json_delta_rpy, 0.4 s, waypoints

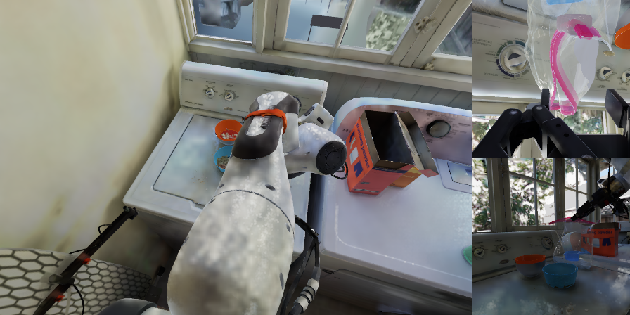R 699 -19 232, 75 32 -57, -40 92 0, 62. Camera 161 -36 769, 55 19 -81, 29 -96 -3

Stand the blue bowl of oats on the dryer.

{"arm": {"position": {"x": -35.5, "y": -4.4, "z": 40.3}, "rotation": {"roll": 0.2, "pitch": 0.4, "yaw": 0.2}}}
